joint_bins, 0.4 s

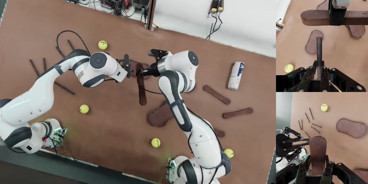R joints 24 21 7 -78 37 103 1, 525 -42 422, -24 57 -78, 31 -72 -62, 41. L joints -30 14 -12 -90 -1 114 25, 508 80 373, 7 -16 -98, -92 -39 0, 14. Camera 367 -64 1436, 6 1 -100, 28 -96 1

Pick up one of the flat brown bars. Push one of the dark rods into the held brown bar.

127 129 129 129 127 128 129 2 127 127 129 127 129 128 127 0
